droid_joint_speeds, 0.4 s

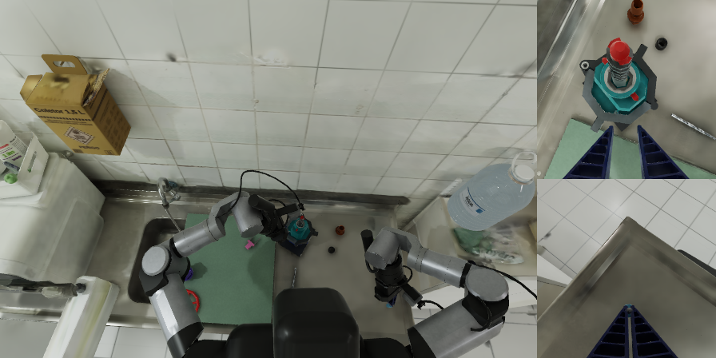R joints -91 -88 98 -122 -103 93 106, 157 -368 70, -53 -32 -79, -56 83 5, 6. L joints -81 51 -50 -101 91 75 93, 403 -9 161, 12 -50 -86, -95 -31 5, 27. Camera 58 50 1170, 48 0 -88, -2 -100 -1

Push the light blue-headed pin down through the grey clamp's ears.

[-0.02, 0.00, -0.05, 0.02, -0.08, -0.02, -0.17, 1.00, 0.22, 0.08, 0.09, -0.25, -0.01, -0.10, 0.02, 0.73]
